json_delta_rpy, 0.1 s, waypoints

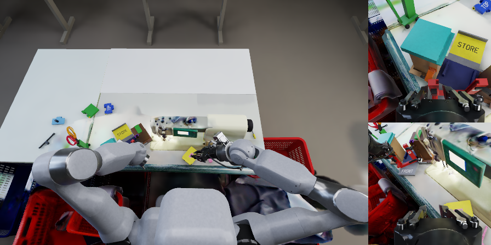R 345 -42 208, 17 62 -76, 74 -59 -33, 26. L 370 338 100, 24 43 -87, 87 -50 -1, 29. Camera 59 -20 1171, 43 3 -90, 2 -100 -2

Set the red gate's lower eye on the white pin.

{"right": {"position": {"x": -0.2, "y": 0.3, "z": 0.0}, "rotation": {"roll": -0.2, "pitch": 0.0, "yaw": -0.5}, "grip": 0.30}, "left": {"position": {"x": -8.3, "y": -16.9, "z": 33.3}, "rotation": {"roll": -0.5, "pitch": -0.8, "yaw": -0.2}, "grip": 0.34}}
